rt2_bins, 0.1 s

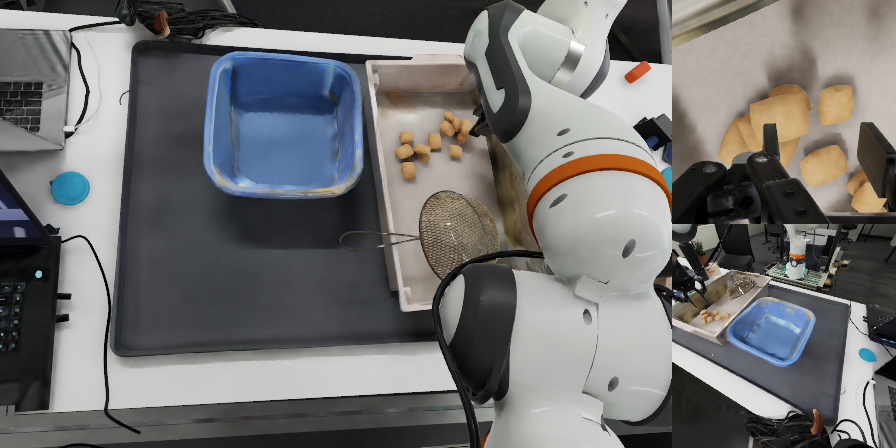R 693 -218 95, -10 1 -100, -94 34 9, 45. Camera 299 200 855, 23 -16 -96, -3 -99 16

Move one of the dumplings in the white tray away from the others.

0 128 127 126 129 128 129 125
